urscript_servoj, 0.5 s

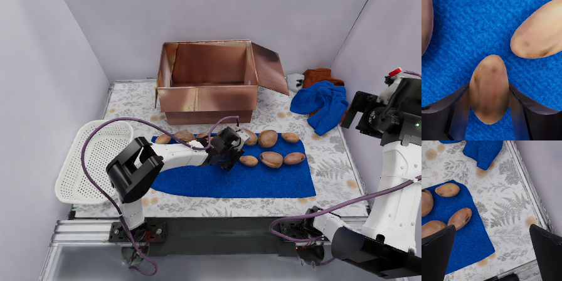R joints -23 64 83 -62 -1 0, 246 -410 308, 69 -28 -67, -39 -92 -1, 84. L joints -52 108 64 -12 -3 -4, 271 -30 29, 40 -42 -82, -73 -68 -1, 42. Camera -126 23 852, 51 2 -86, 0 -100 -2
servoj([-0.4070, 1.1106, 1.4510, -1.0801, -0.0143, 0.0028]) # right
rq_move(23) # right
servoj([-0.9086, 1.8778, 1.1227, -0.2092, -0.0554, -0.0683]) # left
rq_move(140) # left

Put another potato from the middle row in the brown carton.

servoj([-0.8736, 1.7994, 1.2035, -0.3275, -0.0558, -0.0516]) # left
rq_move(255) # left
